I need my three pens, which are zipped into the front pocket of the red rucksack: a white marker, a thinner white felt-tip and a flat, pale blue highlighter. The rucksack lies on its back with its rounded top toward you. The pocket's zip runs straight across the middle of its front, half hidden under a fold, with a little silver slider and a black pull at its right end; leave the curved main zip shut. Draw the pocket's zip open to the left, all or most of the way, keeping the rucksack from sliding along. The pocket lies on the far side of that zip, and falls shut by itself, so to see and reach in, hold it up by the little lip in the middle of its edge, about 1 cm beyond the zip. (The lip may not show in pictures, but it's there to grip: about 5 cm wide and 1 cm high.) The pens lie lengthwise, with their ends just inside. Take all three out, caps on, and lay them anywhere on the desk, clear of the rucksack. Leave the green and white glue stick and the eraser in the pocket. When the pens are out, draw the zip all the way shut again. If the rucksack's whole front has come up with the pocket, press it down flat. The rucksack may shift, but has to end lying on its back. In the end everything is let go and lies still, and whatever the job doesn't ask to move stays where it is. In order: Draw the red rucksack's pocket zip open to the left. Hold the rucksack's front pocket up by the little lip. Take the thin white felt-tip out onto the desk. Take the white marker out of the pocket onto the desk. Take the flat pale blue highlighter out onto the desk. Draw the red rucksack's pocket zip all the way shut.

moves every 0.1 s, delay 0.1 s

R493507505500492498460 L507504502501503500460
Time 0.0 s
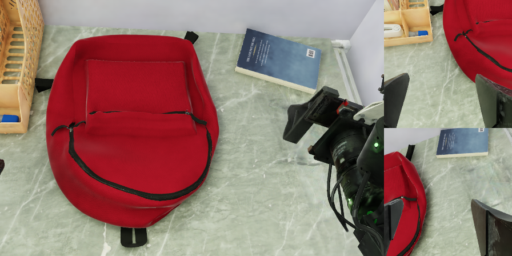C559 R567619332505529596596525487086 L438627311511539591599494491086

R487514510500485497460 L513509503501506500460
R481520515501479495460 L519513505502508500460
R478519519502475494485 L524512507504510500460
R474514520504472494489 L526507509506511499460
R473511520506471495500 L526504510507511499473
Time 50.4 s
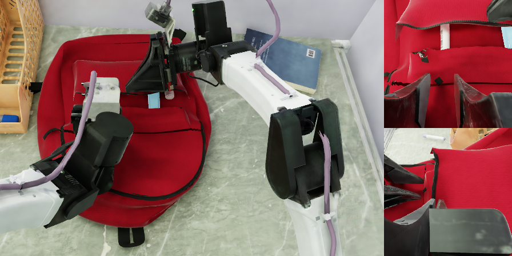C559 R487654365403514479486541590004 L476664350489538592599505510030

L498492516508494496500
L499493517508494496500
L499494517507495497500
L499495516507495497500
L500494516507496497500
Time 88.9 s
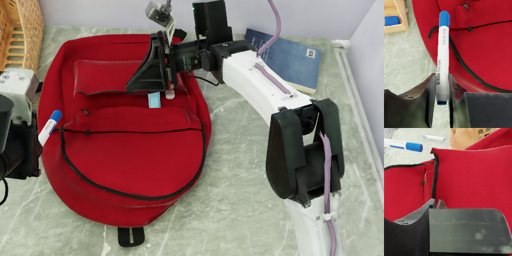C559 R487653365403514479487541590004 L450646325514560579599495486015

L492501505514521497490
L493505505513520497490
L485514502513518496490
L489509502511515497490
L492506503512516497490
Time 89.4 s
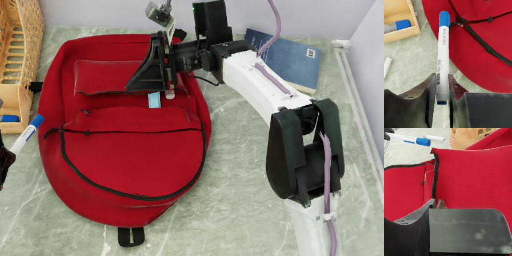C559 R487653365403514479487541590004 L440653325523554581597495476015

L491505504514517497490
L482512502514516496490
L488508501512514497490
L492507502513517498490
L491507503514518498490
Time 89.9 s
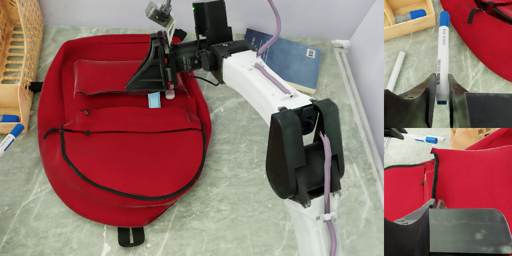C559 R487653365403514479487541590004 L430661324530547583595494469015

L482515501514517498490
L488511500511515498490
L491508500513517499490
L490506501515518499490
L484512499515517498490
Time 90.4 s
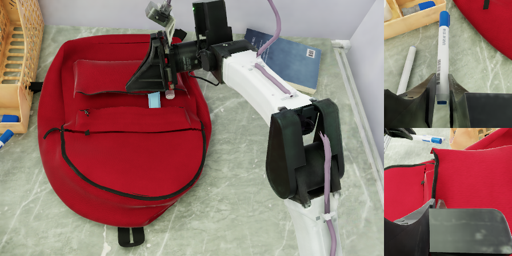C559 R487653365403514479487541590004 L419669323537540584592494462015

L489512498513515498490
L498508498513515499490
L503504500513514500490
L504505499511513500490
L504505499509511499490
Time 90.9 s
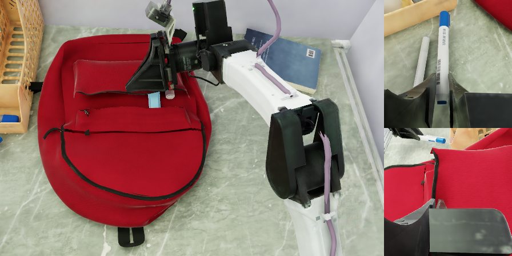C559 R487653365403514479487541590004 L412677322542534584590496456015

L507503499508509499490
L508501500507508499490
L509502500507507498490
L509503498505507498490
L510505497505507497490
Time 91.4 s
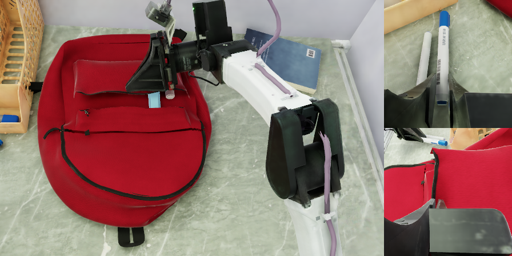C559 R487653365403514479487541590004 L411681323544533584589498454015

L510503497505507497490
L510500498505506497490
L510499497503506497490
L510498496502505497490
L510498496502505497490
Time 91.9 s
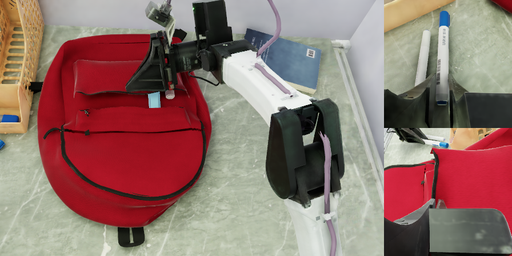C559 R487653365403514479487541590004 L411682323545531584588500453015

L510498496502505496490
L509498496502505496490
L509498496502505497490
L507499497502505497490
L505499498501503498490
L503500498
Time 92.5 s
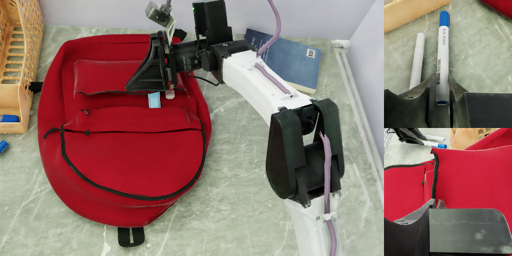C559 R487653365403514479487541590004 L414681322549528582586498449015

hold
hold
hold
hold
L499500500500500500527
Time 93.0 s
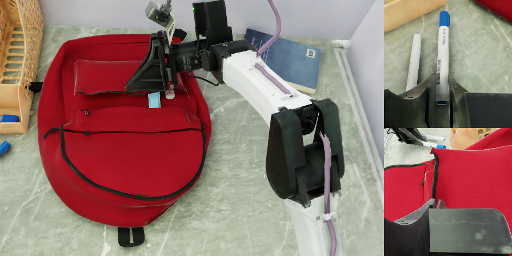C559 R487653365403514479487541590004 L414681322550528582586498449015

L499500500500500500527
L499500500500500500524
hold
hold
hold
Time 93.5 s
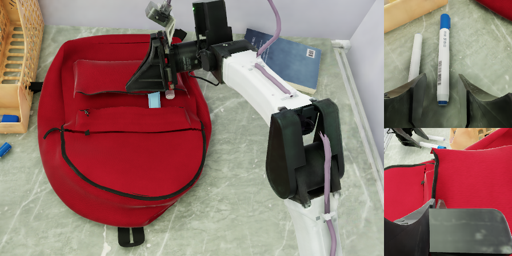C559 R487653365403514479487541590004 L414681322550528582586498449040

hold
L500481500
L500462500
L500445501
L499437504
L511445503495497499500
